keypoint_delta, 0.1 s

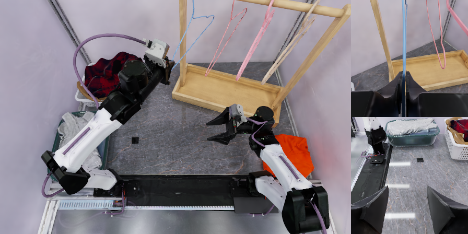R 108 728 342, -100 0 1, 1 0 100, 59. L -35 519 505, 51 2 86, 86 3 -52, 3. Camera 967, -3 87 49, 100 4 0

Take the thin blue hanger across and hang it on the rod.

R500500500500500496500500505 L515486529496496503504496499
